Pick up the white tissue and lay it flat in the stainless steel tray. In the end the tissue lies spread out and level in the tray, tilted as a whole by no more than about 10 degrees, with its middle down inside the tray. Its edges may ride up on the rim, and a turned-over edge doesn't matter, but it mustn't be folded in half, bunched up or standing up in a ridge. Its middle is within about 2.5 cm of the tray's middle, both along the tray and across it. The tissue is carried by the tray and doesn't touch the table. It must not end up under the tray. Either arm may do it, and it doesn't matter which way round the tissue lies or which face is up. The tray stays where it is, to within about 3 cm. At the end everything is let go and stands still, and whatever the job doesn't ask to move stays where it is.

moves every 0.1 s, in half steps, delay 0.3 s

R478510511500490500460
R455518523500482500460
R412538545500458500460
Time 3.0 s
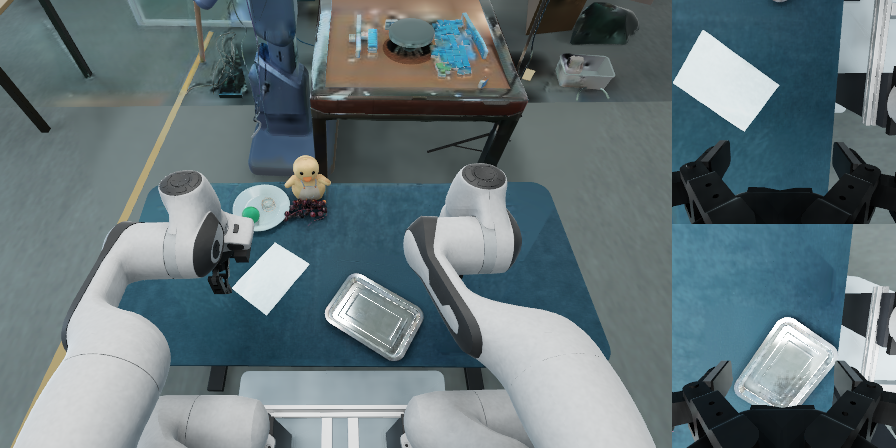C556 R562704354502600500503500400085e563620236 L438706352502600499499499400085e437619235

R377554563499438502460
R351570575496414502463
R339578584494400501473
R339582588493392502483
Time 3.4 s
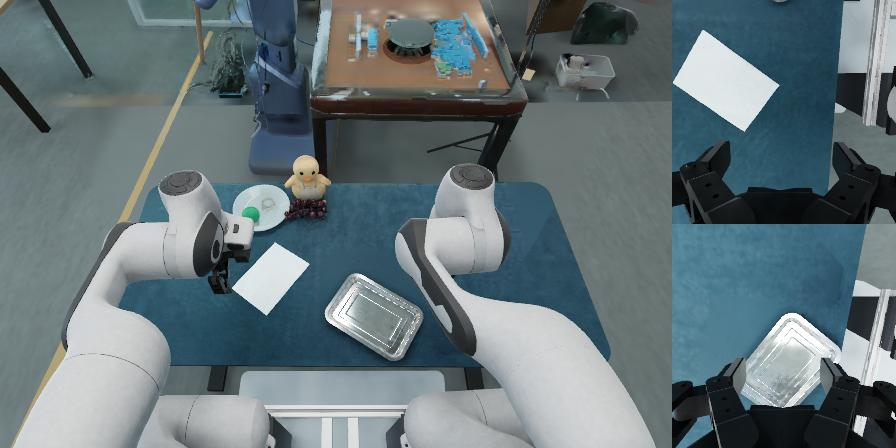C556 R553707358503600503519502402053e564618241 L438706352502600499499499400085e437619235

R340584592493388502493
R342588593493386502500
R342590593492386501500
R343594592493386499500
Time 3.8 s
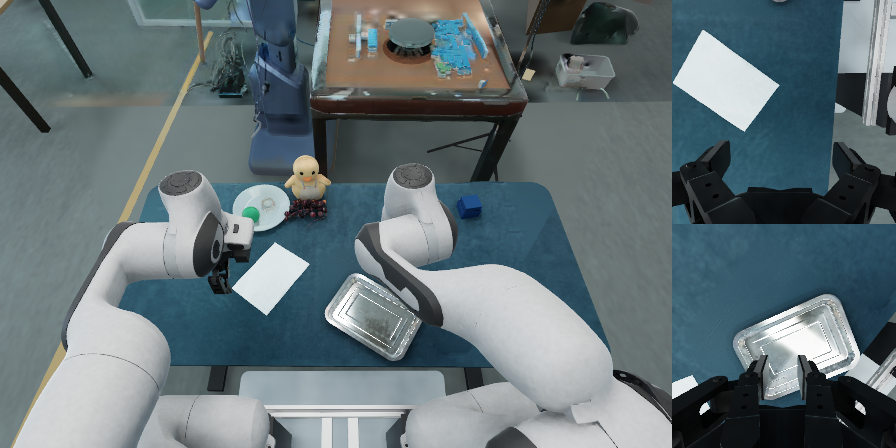C556 R530717369502600504566501425026e564613260 L438706352502600499499499400085e437619235

R343596592494386501500
R346600594496386499500
R349604594496384499500
R352610594497384497500
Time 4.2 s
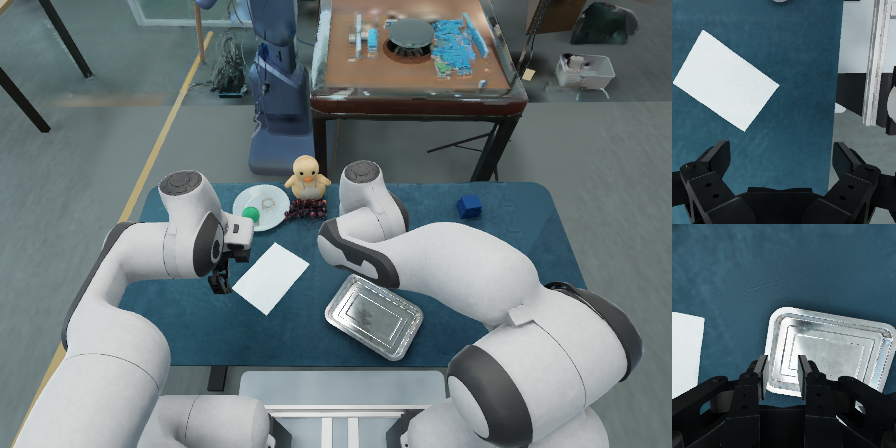C556 R507728380500600502597500474026e556613283 L438706352502600499499499400085e437619235

R353616595498384499500
R356620592498388499500
R361624588498392499500
R378616581498410499500
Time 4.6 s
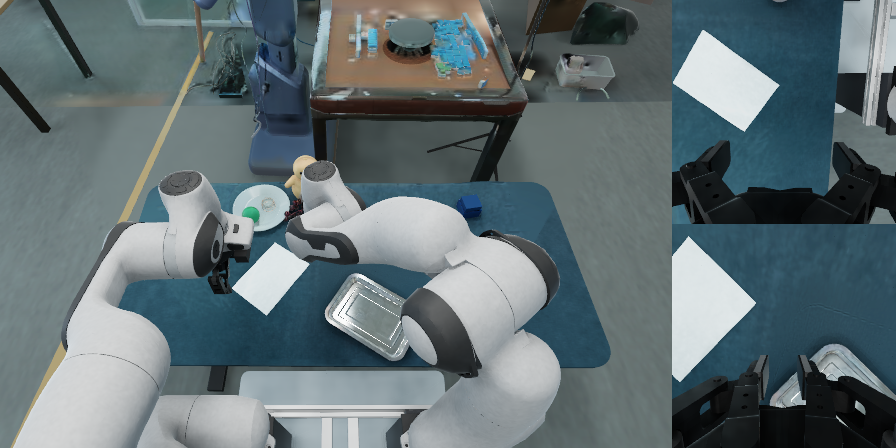C556 R486742390500600501595500532026e545621304 L438706352502600499499499400085e437619235

R392608572500428500500
R419586558500452500500
R439568546500472500500
R464542532500484500500
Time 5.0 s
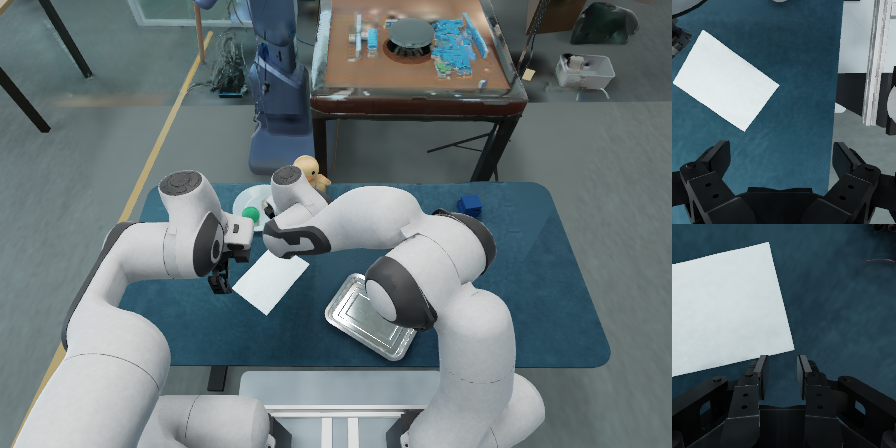C556 R468758399500600501569500573026e536634320 L438706352502600499499499400085e437619235

R480522522500492500500
R490510512500494497500
R495504509
R497504503
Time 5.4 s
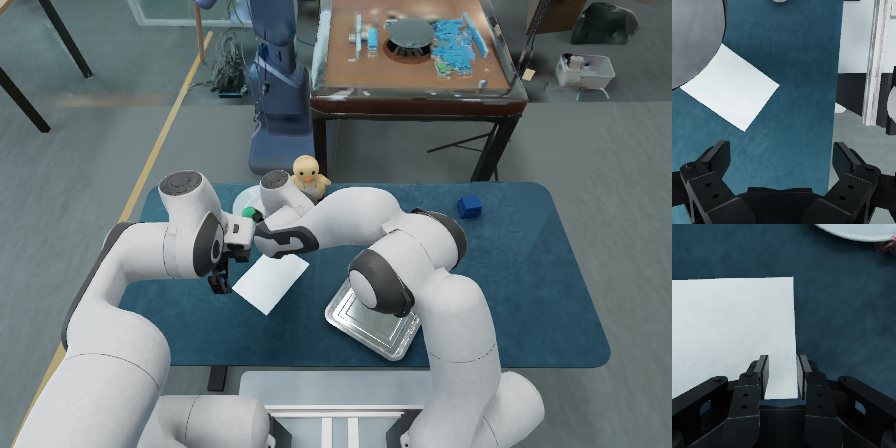C556 R461766404499600500561500579026e531643327 L438706352502600499499499400085e437619235

R499506502
R500506500
R500506500
hold
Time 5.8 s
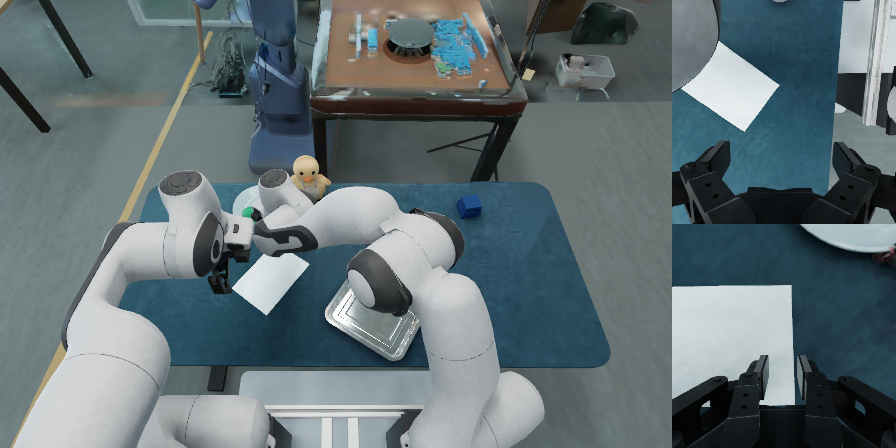C556 R461765405499600501560500580026e530644328 L438706352502600499499499400085e437619235

hold
hold
hold
hold
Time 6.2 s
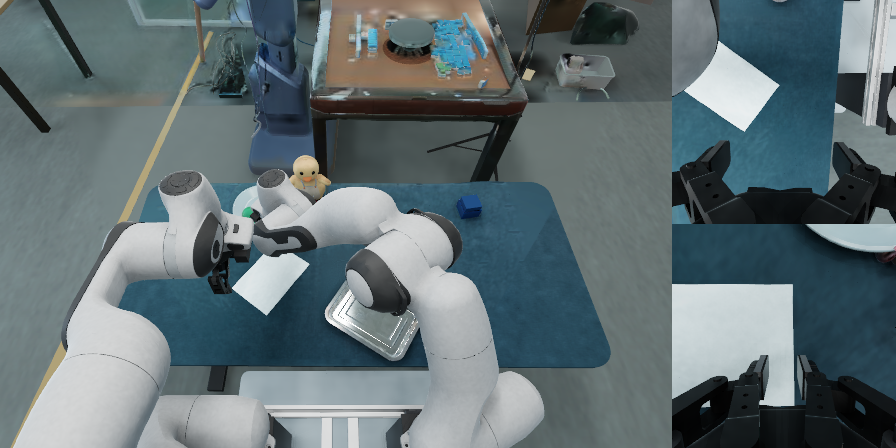C556 R461766405500600500559500581026e530645329 L438706352502600499499499400085e437619235

R500518497
R499538494
R499554494
R497562497
R495554503
R494542508505502504500
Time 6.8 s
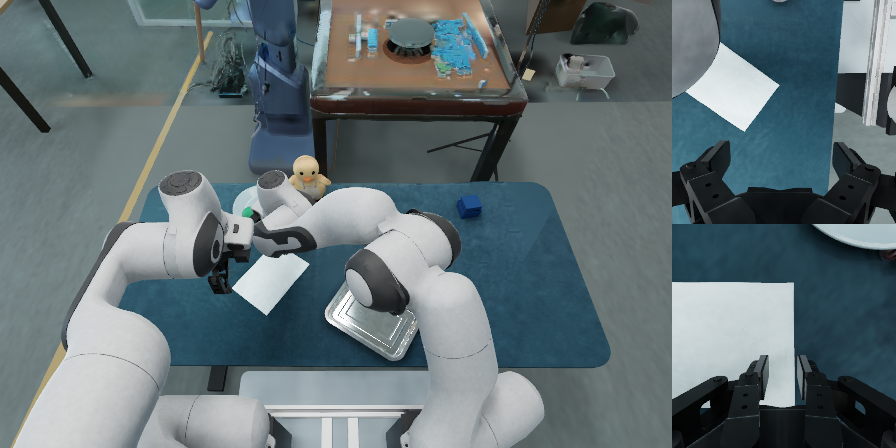C556 R461769404501600499559500581026e529647330 L438706352502600499499499400085e437619235

R494526511506502505500
R494512513506504505500
R496504512505504504500
R496500512506504502500
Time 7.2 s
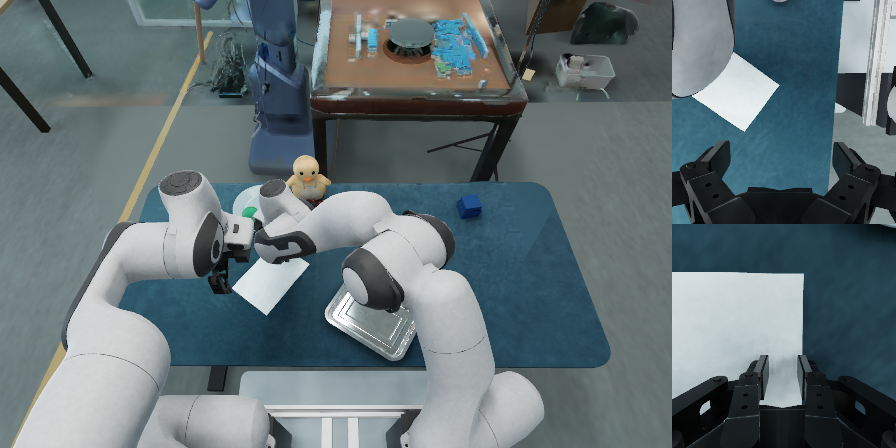C556 R461776403501600498558501582026e528650331 L438706352502600499499499400085e437619235

R497502510506504502500
R498504509506504502500
R499504507
R500504503
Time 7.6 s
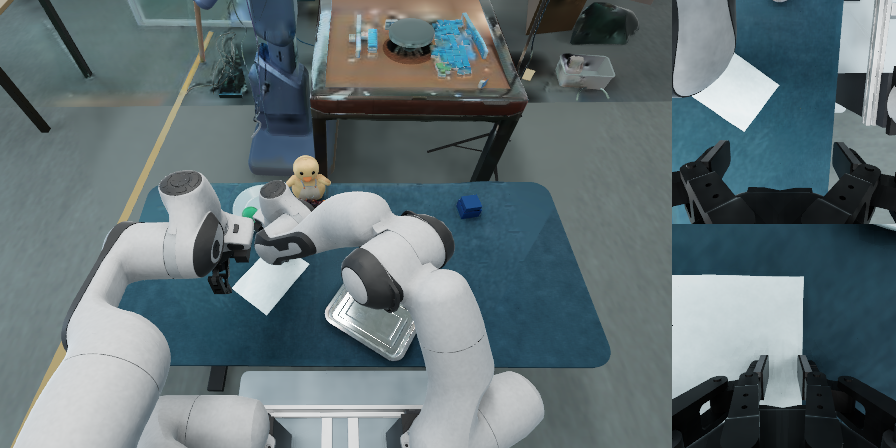C556 R461776404501600499558501582026e528650332 L438706352502600499499499400085e437619235

hold
hold
R503502497
R504500495
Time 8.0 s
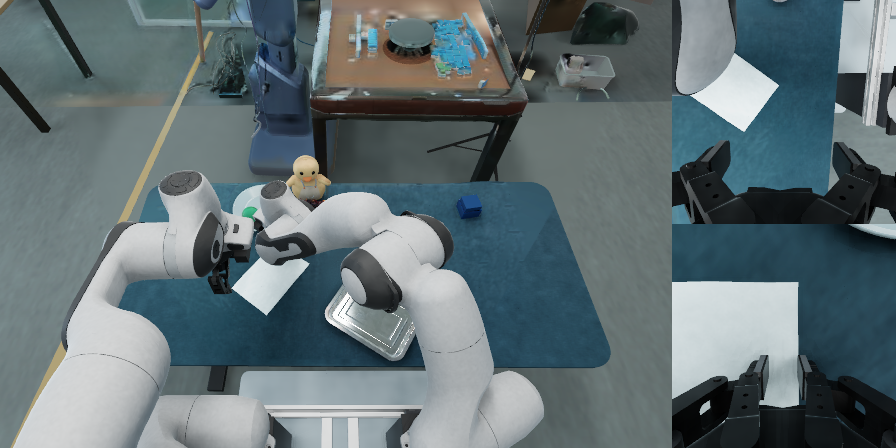C556 R460777405500600501559500581026e528651332 L438706352502600499499499400085e437619235

R504500495
R504500495
R504500495
R504500495
R504500495498500499474
R504500495498500499474
R504500495498500499477
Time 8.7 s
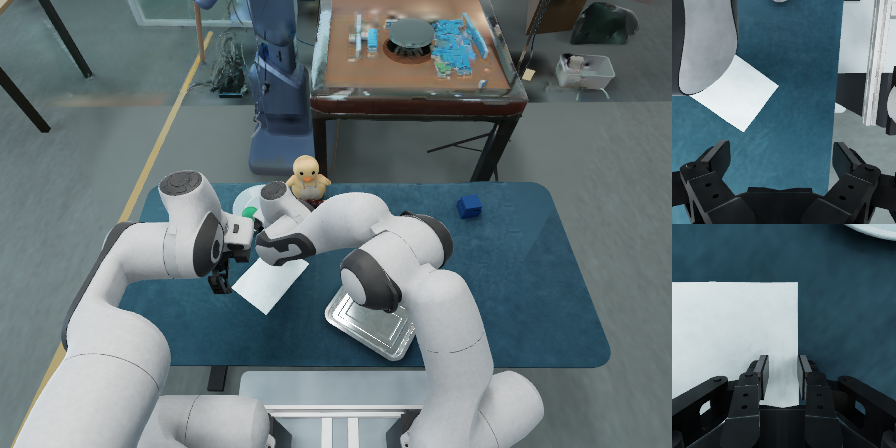C556 R460777405500600501559499581026e528651332 L438706352502600499499499400085e437619235

R504502495497500500487
R504486495497500500491
R504474495497500500491
R508446491497500500491
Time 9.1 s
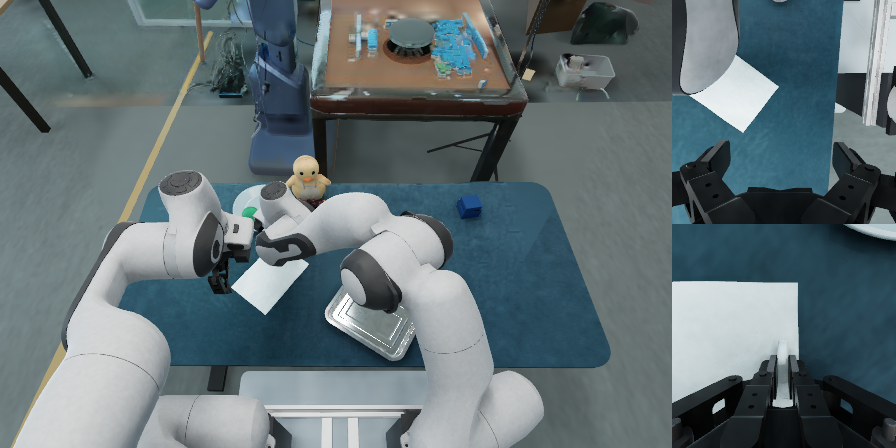C556 R460777405500600501559499581009e528650331 L438706352502600499499499400085e437619235

R512420489
R526388477497518500491
R537368463497534500491
R555364444496562502491
R571368429496582502491
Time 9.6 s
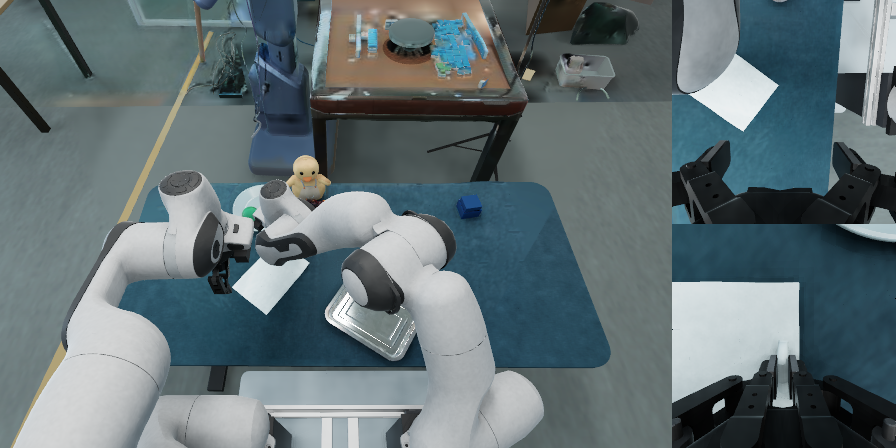C556 R461771405500600502560498580009e530646328 L438706352502600499499499400085e437619235

R585384414494594501491
R596396408494600501491
R601408401496604502491
R602416400496606502491
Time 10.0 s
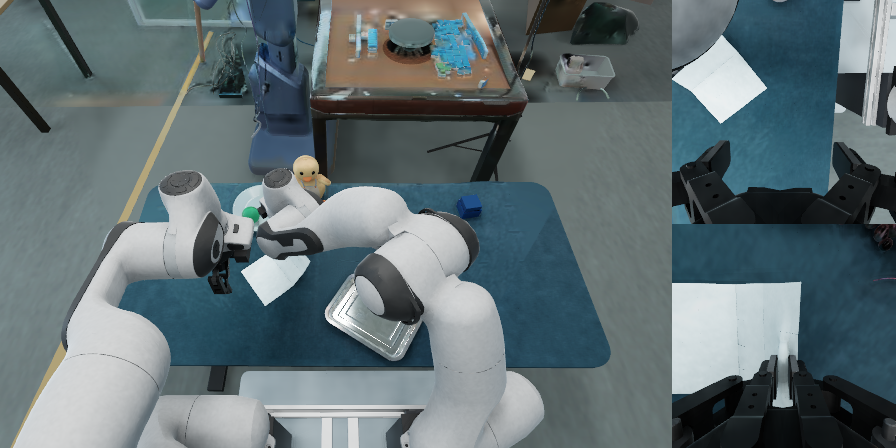C556 R468755399500600503585499553009e535633319 L438706352502600499499499400085e437619235

R600424399497606503491
R595432399499606502491
R582440409500600503491
R568448419500594503491
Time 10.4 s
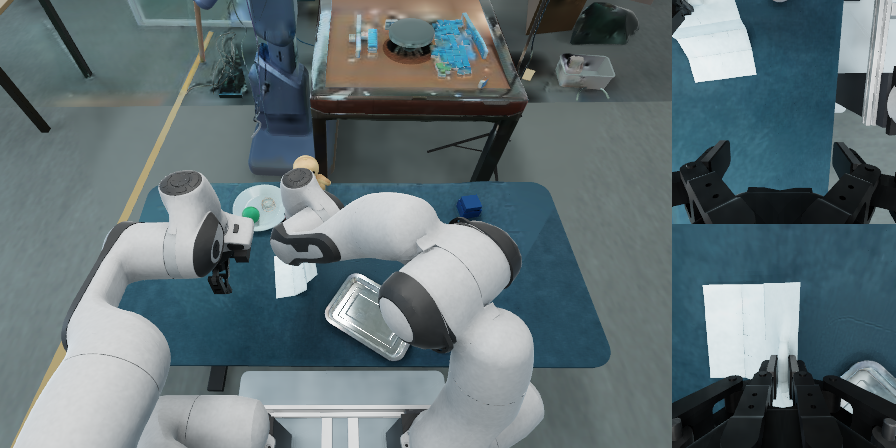C556 R484745387502600501600498502009e543622305 L438706352502600499499499400085e437619235

R546458437501570506491
R531464453501548506491
R513472472501526506491
R499476486501514506491
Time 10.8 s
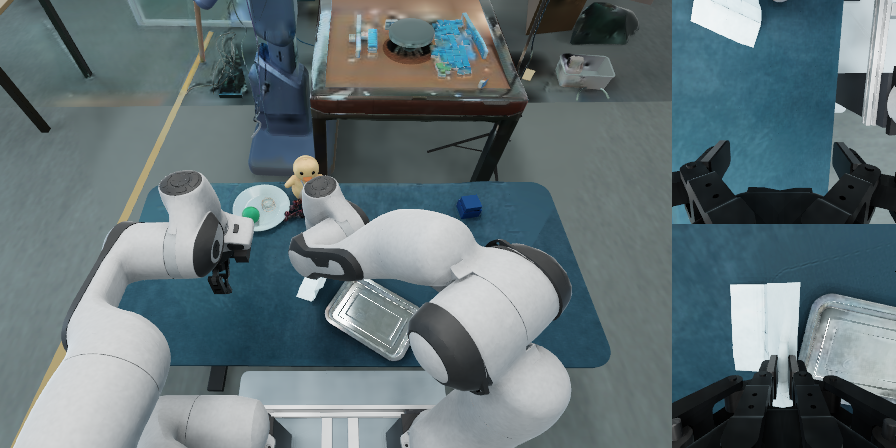C556 R496740376503600500590497456009e550615292 L438706352502600499499499400085e437619235

R489480494501506506491
R486482499501502506491
R484484500
R483484502
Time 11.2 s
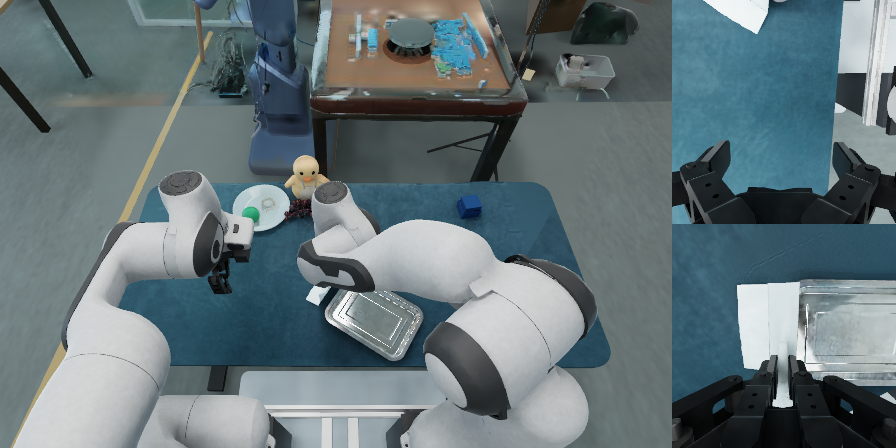C556 R500738372503600500584498446009e553614287 L438706352502600499499499400085e437619235

R486484501
R490488502
R495492503
R497498503
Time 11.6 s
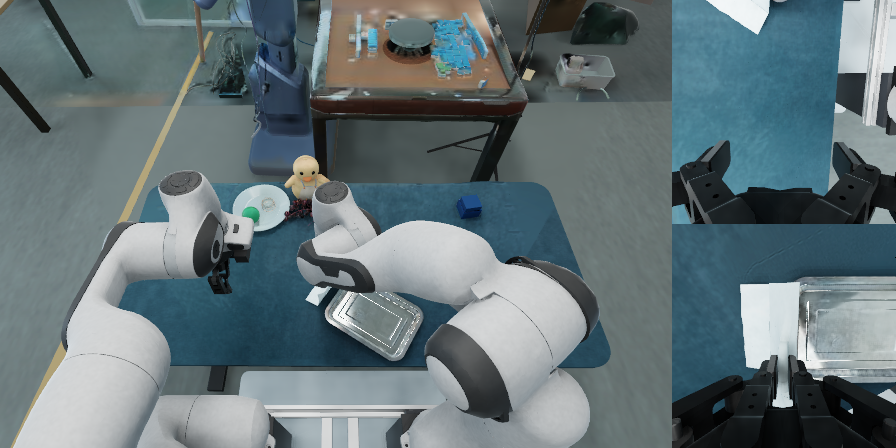C556 R499737372501600500584499445009e553613286 L438706352502600499499499400085e437619235

hold
hold
hold
hold
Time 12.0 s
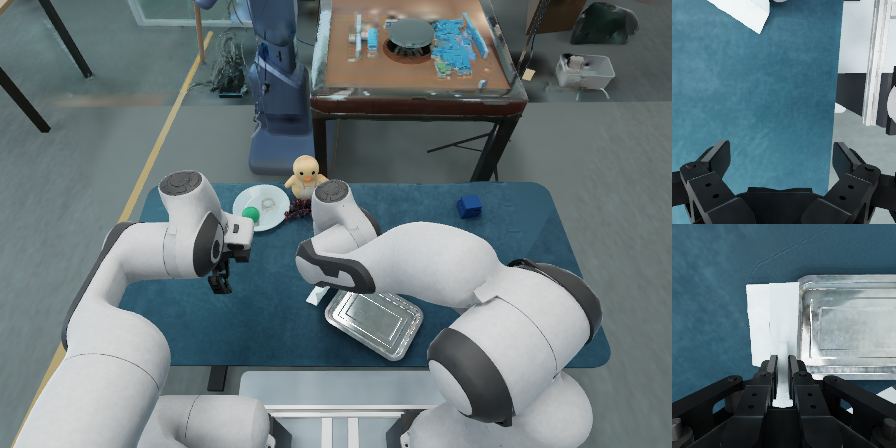C556 R498736372500600501584500446009e553613285 L438706352502600499499499400085e437619235

hold
hold
hold
hold
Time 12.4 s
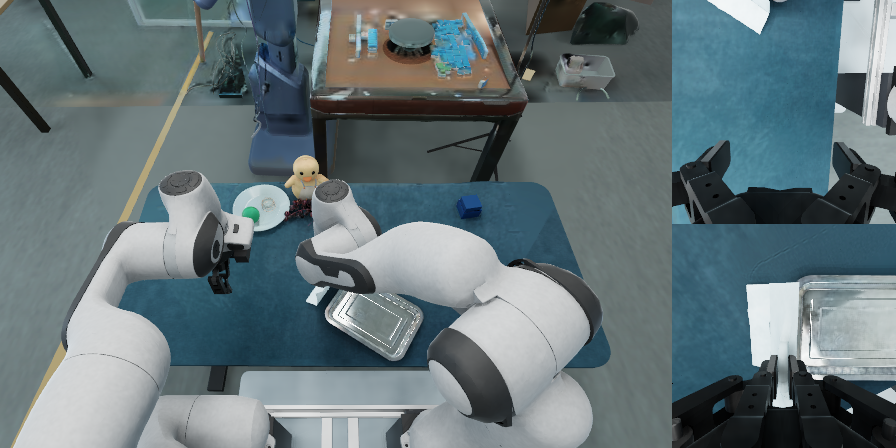C556 R498736372500600501584500446009e553613285 L438706352502600499499499400085e437619235

hold
hold
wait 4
R517504488
R536512478
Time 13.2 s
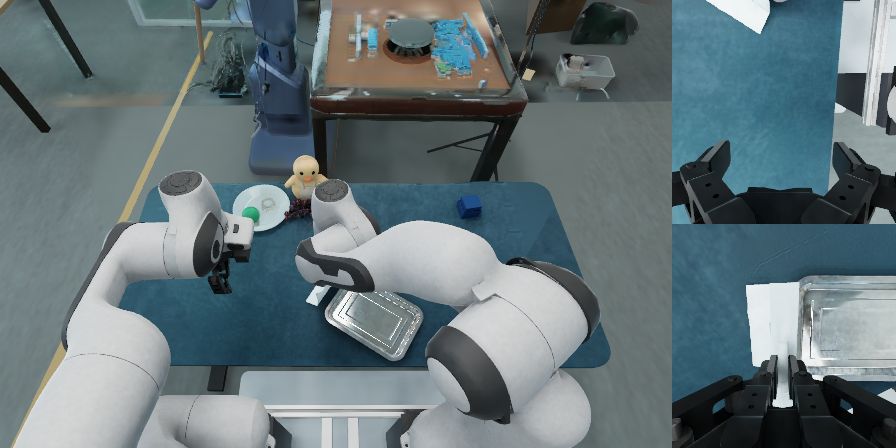C556 R498736373500600501584500446009e553613286 L438706352502600499499499400085e437619235

R569528456
R598542433
R621552418
R631556408
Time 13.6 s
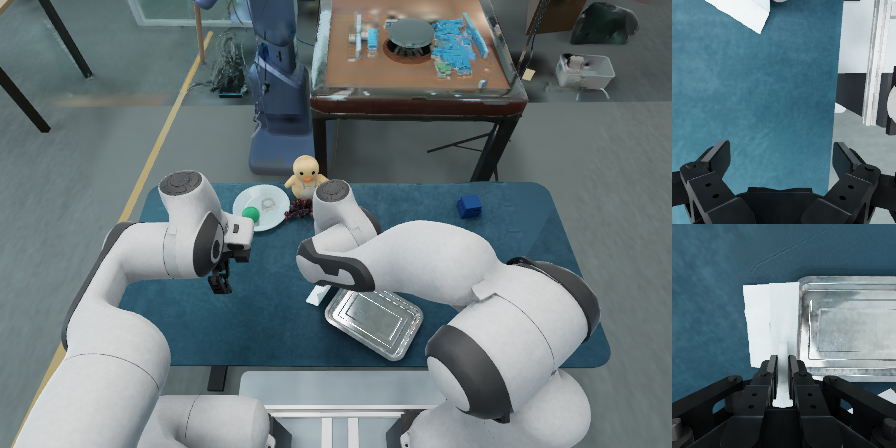C556 R500738371501600499584499446009e554613285 L438706352502600499499499400085e437619235

R634560405506500502491
R631564405507500503491
R623572409507500503491
R617578412509500502491
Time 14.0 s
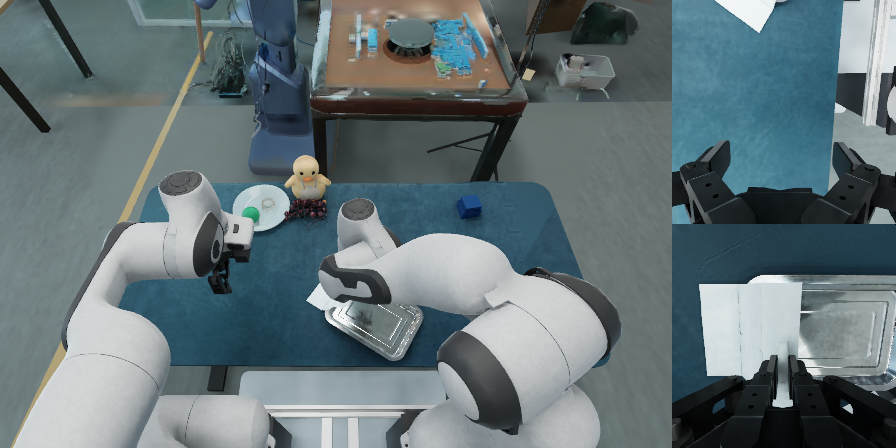C556 R517748361502600497584497446009e557612282 L438706352502600499499499400085e437619235

R604582422507500501491
R591582432507498501491
R573576448507498501491
R558572460506496499491
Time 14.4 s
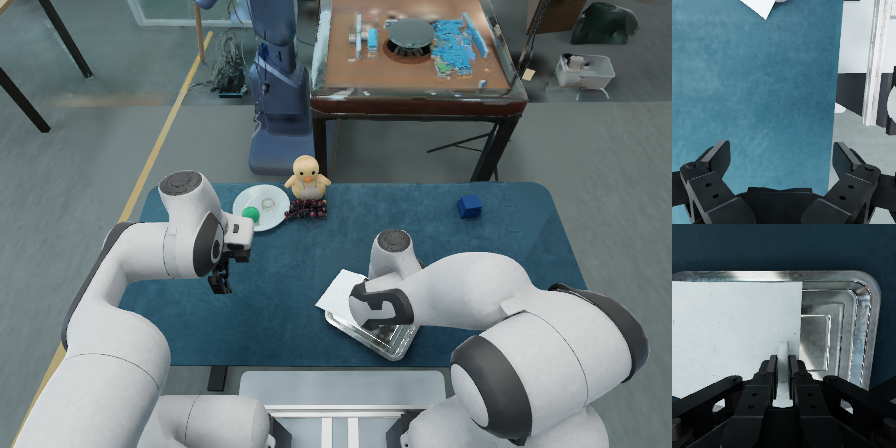C556 R534760350501600498583498445009e560612280 L438706352502600499499499400085e437619235

R541560472
R529548480
R517532488
R509518492
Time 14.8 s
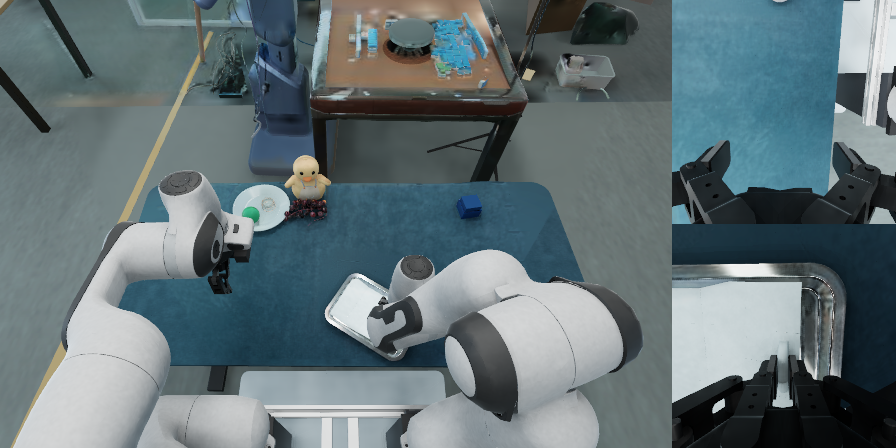C556 R544770343500600499583499445009e559613286 L438706352502600499499499400085e437619235

R507508495
R504502498
R504500498
R504498498
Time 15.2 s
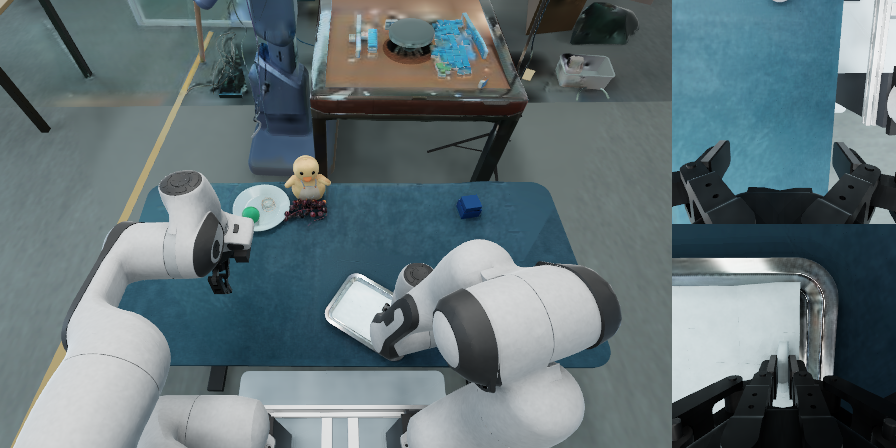C556 R545774342501600499584499445009e558614291 L438706352502600499499499400085e437619235

R504500495
R502500494
R502500494
hold
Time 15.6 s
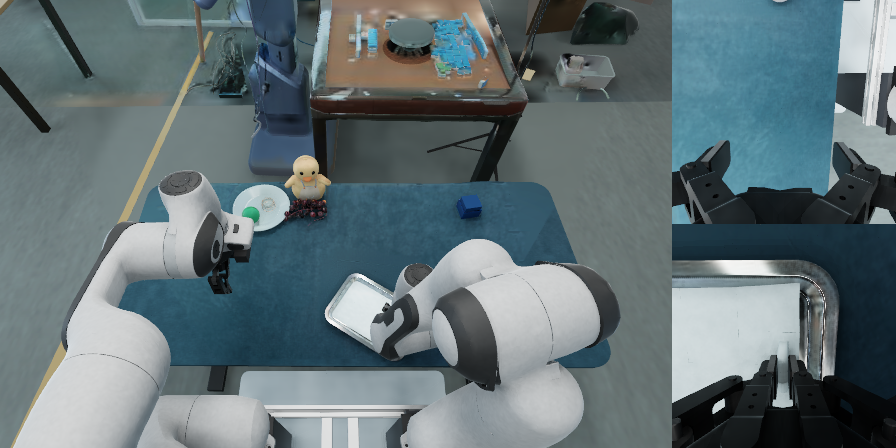C556 R546774342501600500584500446009e558614292 L438706352502600499499499400085e437619235

hold
hold
hold
hold
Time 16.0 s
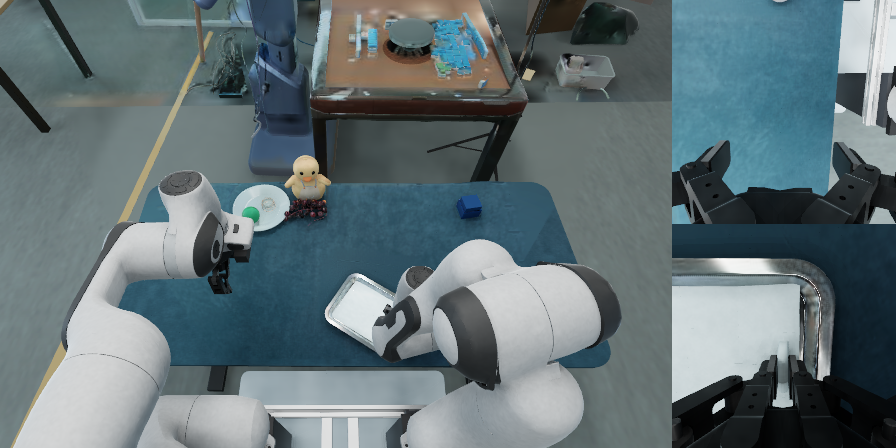C556 R546774341501600500584500446009e558614292 L438706352502600499499499400085e437619235

R497498500500502500527
R497496500500502500527
R497478500500502500526
R496458502500502500517
R487418500500502500508
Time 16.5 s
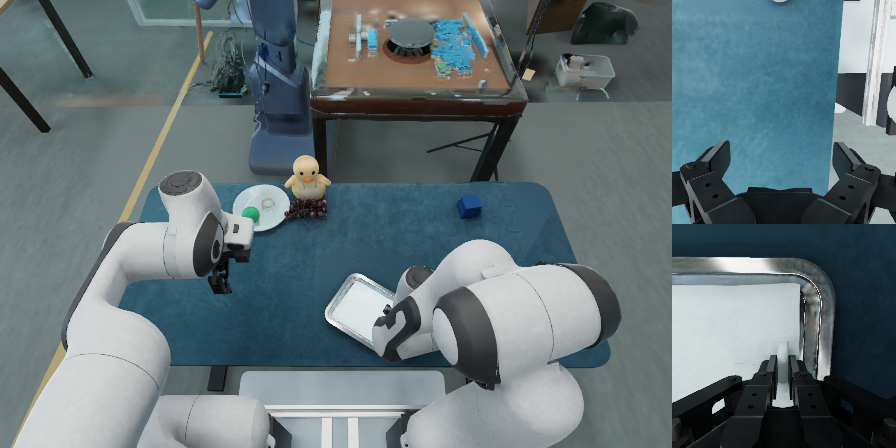C556 R546774341501600500584500446019e558614291 L438706352502600499499499400085e437619235

R478384498
R457356499
R436342497
R430364495
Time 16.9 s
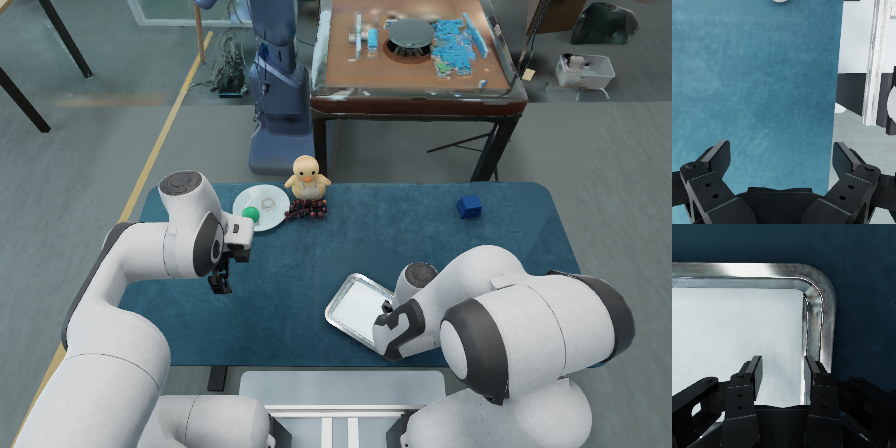C556 R545768343501600500584499446036e561613281 L438706352502600499499499400085e437619235

R428390493
R449434490
R466466488495502503500
R479488485492502504500
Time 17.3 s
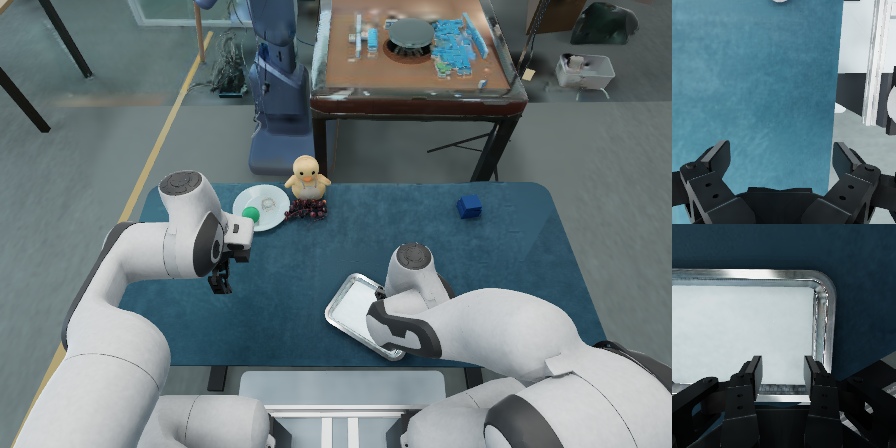C556 R538748345502600503585500447036e567613259 L438706352502600499499499400085e437619235

R483496486492502504500
R482496488492502504500
R483496489492502504500
R484496492493502502500
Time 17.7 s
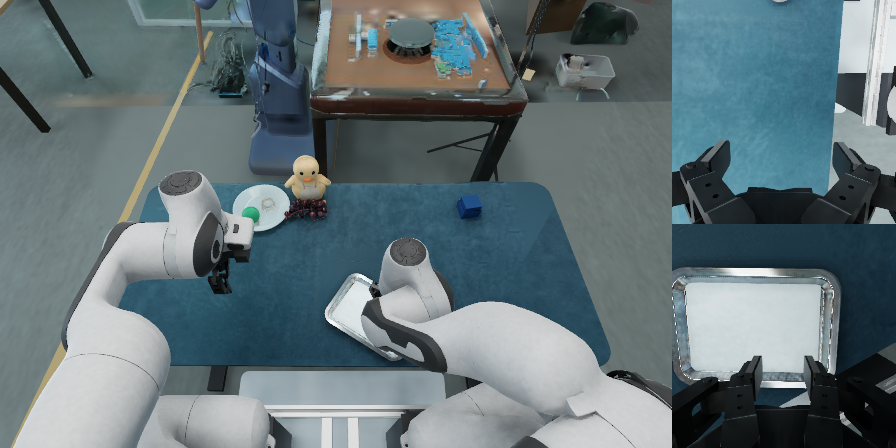C556 R536745344502600504585500447036e570614253 L438706352502600499499499400085e437619235

R490496497
R494498501
hold
hold
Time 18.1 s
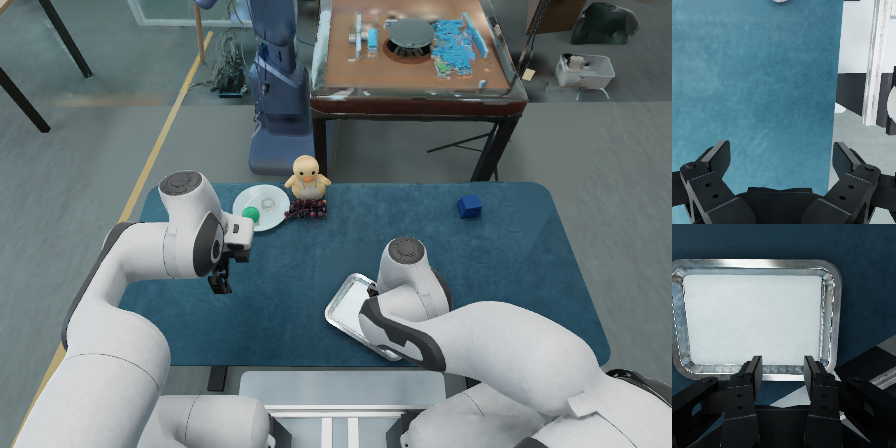C556 R534744343501600501584500446036e570614253 L438706352502600499499499400085e437619235

hold
hold
hold
hold
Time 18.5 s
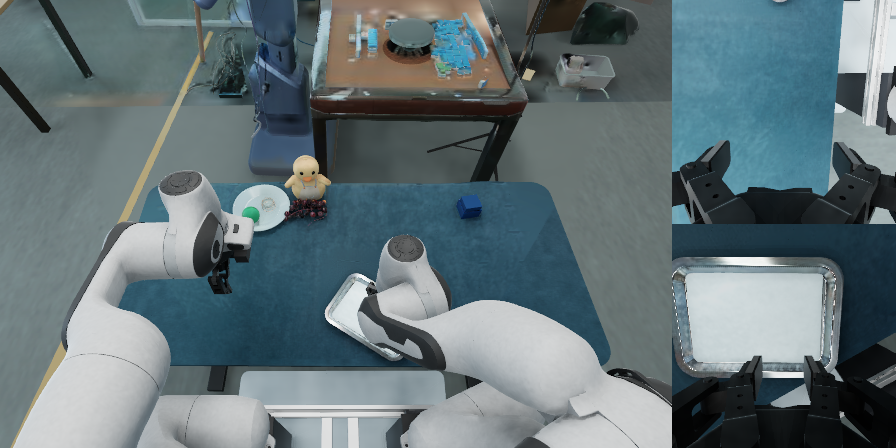C556 R533744343501600500584500446036e570614253 L438706352502600499499499400085e437619235

hold
hold
hold
hold
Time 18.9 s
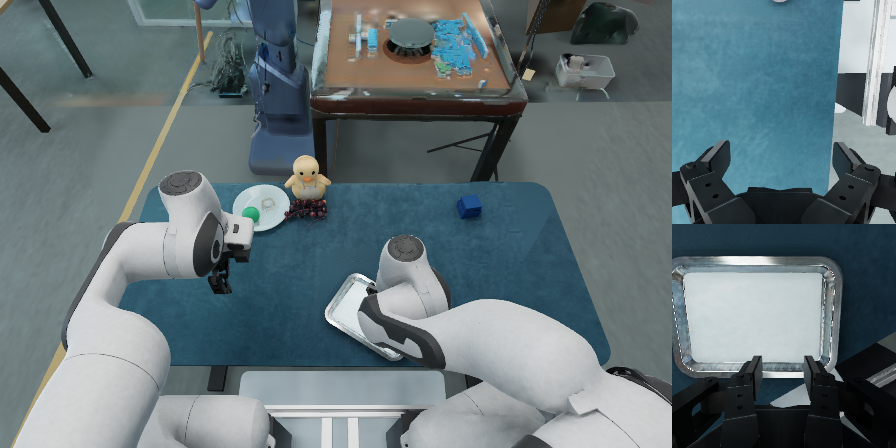C556 R533744343501600500584499446036e570614254 L438706352502600499499499400085e437619235

hold
hold
hold
hold
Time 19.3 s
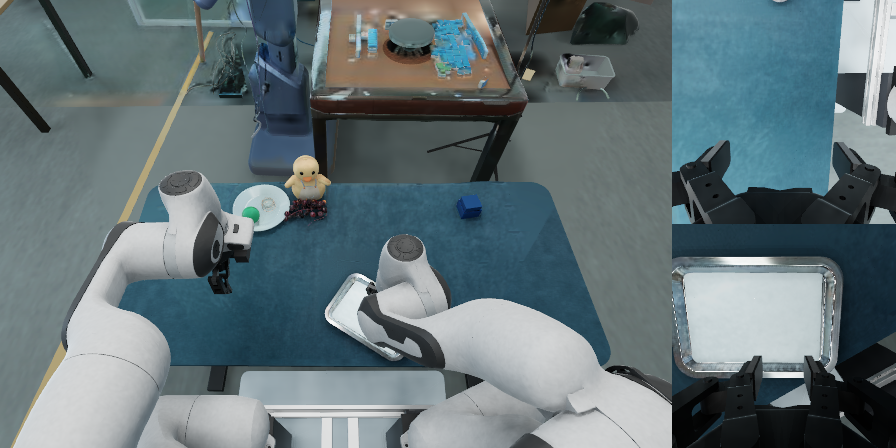C556 R533744343501600500584499446036e570614254 L438706352502600499499499400085e437619235

hold
hold
hold
hold
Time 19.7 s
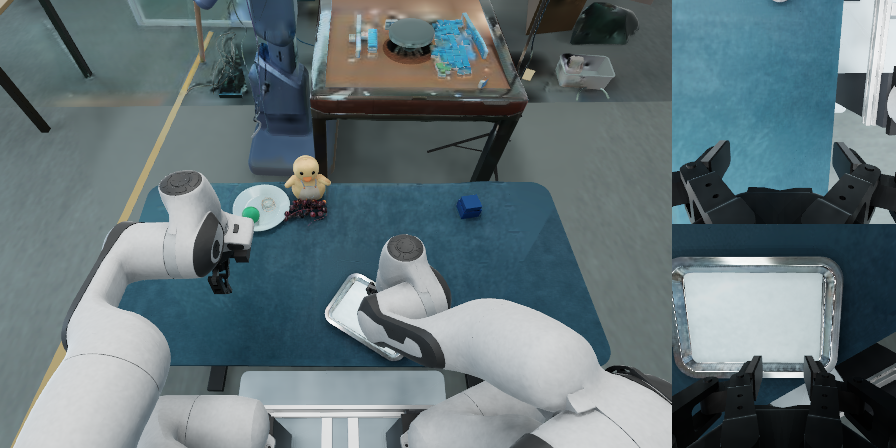C556 R533744343501600500584499446036e570614254 L438706352502600499499499400085e437619235

hold
hold
hold
hold
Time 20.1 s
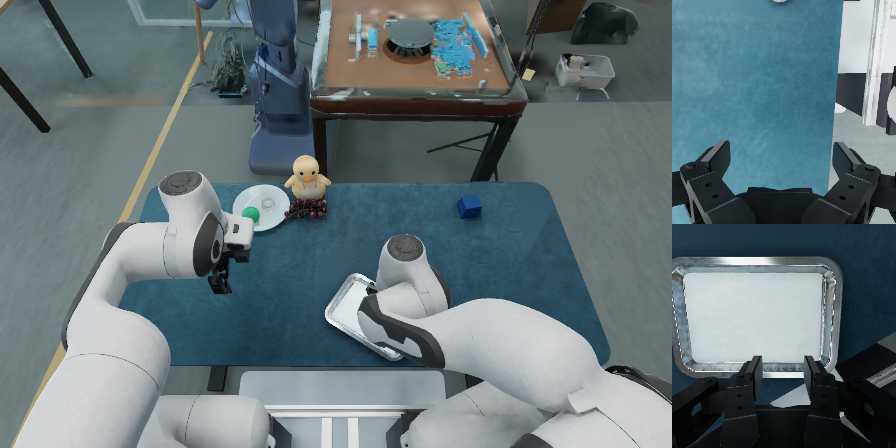C556 R533744343501600500584499446036e570614254 L438706352502600499499499400085e437619235

done
